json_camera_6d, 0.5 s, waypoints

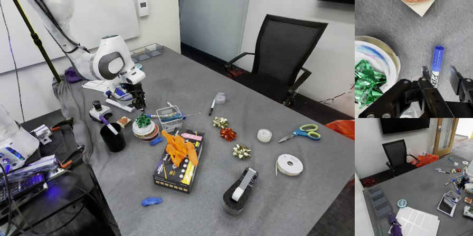R -163 -45 897, 24 74 63, -2 -64 77, 33. Camera 616, -5 -75 -66
{"arm": {"position": [-0.163, -0.045, 0.897], "rotation": [-0.970, 0.197, 0.145, -0.015, -0.642, 0.767], "gripper": 0.033}}

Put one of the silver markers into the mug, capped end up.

{"arm": {"position": [-0.157, -0.013, 0.934], "rotation": [-0.966, 0.208, 0.155, -0.023, -0.663, 0.748], "gripper": 0.034}}
